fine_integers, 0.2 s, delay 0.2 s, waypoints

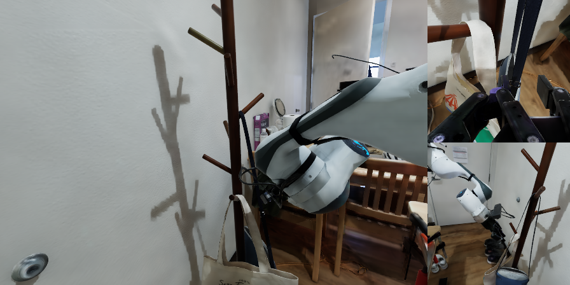R 522 29 148, 65 -29 -71, -36 -93 6, 37. Camera 297 562 502, 62 -75 -24, -78 -62 -10
52213,2945,14838,26971,-4677,10997,3670

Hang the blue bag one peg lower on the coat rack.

54480,2031,12854,27014,-4601,10993,3667
